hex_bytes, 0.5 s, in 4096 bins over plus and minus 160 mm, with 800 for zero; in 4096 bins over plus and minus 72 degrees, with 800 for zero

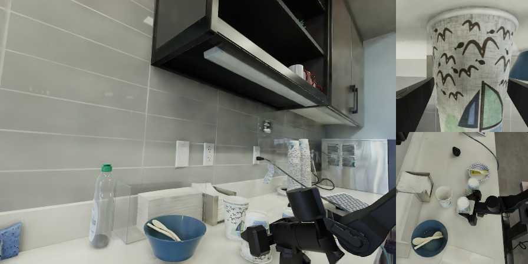R 179 235 570, -50 32 80, -85 0 -53, 86. Camera 295, 0 -8 100, 100 -6 0

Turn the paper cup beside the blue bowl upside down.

76F8057CD8007FF800018
